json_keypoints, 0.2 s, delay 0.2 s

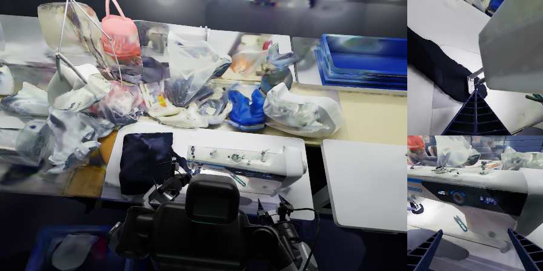R 243 -314 217, 93 27 -27, 28 -96 -1, 103. L 416 86 35, 75 -43 -50, -11 -83 55, 0. Camera -154 -4 1401, 52 3 -86, 9 -100 2
{"right": {"points": [131.4, -346.4, 249.4, 225.6, -255.0, 217.9, 259.5, -373.6, 216.9]}, "left": {"points": [326.0, 138.3, 95.2, 414.9, 78.1, 40.7, 417.1, 94.6, 29.6]}}

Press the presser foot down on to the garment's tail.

{"left": {"points": [328.2, 136.7, 89.6, 417.2, 76.4, 35.4, 419.4, 92.9, 24.3]}}
